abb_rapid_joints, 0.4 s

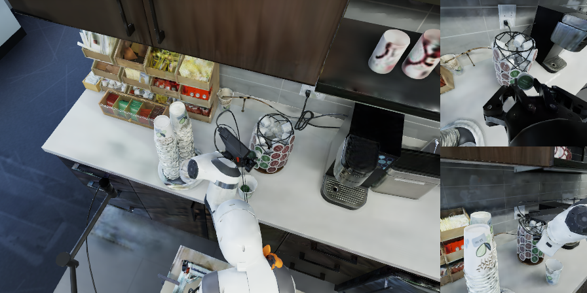R joints 27 -22 1 -146 -72 132 -76, 505 116 241, 69 -43 -58, -49 -87 5, 47. Camera -126 11 1337, 49 19 -85, 36 -93 0
MoveAbsJ [26.8,-21.9,1.1,-146.0,-72.0,131.9,-75.9], vmax, fine, tool0;
g_MoveTo 46.9;

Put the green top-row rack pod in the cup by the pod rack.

MoveAbsJ [32.3,-23.9,-9.1,-144.6,-43.9,133.8,-103.6], vmax, fine, tool0;
g_MoveTo 37.3;
